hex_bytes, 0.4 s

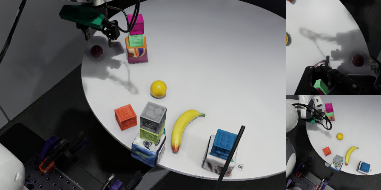R -150 614 750, -2 100 1, -92 -2 39, 88. Camera 754, 0 77 64, 100 0 0

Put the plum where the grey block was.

6BC97C9108018067D7001
